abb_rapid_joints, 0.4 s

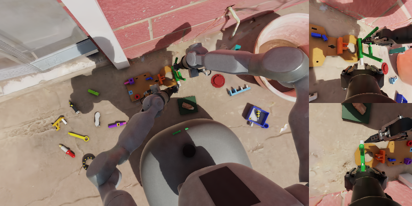R joints 10 72 -98 56 -35 21 -19, 523 -99 46, 13 20 -97, 2 98 21, 18. L joints 32 -67 42 -68 -101 21 -16, 425 -74 46, 25 -57 -78, -2 -81 58, 24. Camera 312 99 1142, 5 -2 -100, -32 -95 0
T_ROB_R: MoveAbsJ [9.6,71.7,-97.8,55.6,-34.9,20.7,-18.9], vmax, fine, tool0;
T_ROB_R: g_MoveTo 18.0;
T_ROB_L: MoveAbsJ [31.8,-67.3,41.5,-68.3,-100.6,20.9,-16.4], vmax, fine, tool0;
T_ROB_L: g_MoveTo 23.7;

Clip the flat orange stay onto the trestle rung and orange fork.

T_ROB_R: MoveAbsJ [9.6,72.5,-97.6,53.6,-34.3,23.6,-18.1], vmax, fine, tool0;
T_ROB_R: g_MoveTo 16.8;
T_ROB_L: MoveAbsJ [32.3,-64.6,40.9,-72.7,-101.6,21.2,-18.1], vmax, fine, tool0;
T_ROB_L: g_MoveTo 23.8;
